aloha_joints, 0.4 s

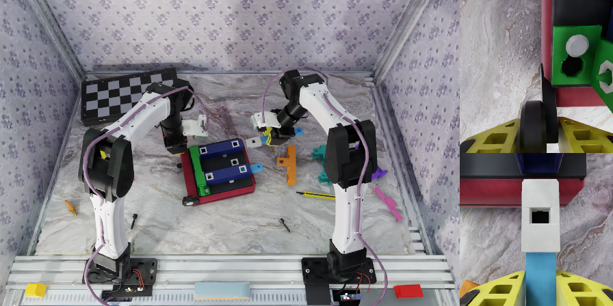R joints 14 123 105 -71 -28 -90, 384 -124 94, -11 46 -88, 97 25 0, 19. L joints -23 116 97 -70 -1 55, 362 164 88, 2 2 -100, -97 -24 -2, 22. Camera -170 -2 953, 50 0 -86, 0 -100 0
[-0.401, 2.025, 1.692, -1.222, -0.014, 0.956, 0.24, 0.250, 2.153, 1.830, -1.244, -0.495, -1.574, 0.20]

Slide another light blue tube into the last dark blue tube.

[-0.401, 2.026, 1.681, -1.213, 0.005, 0.953, 0.07, 0.256, 2.148, 1.828, -1.236, -0.504, -1.565, 0.06]
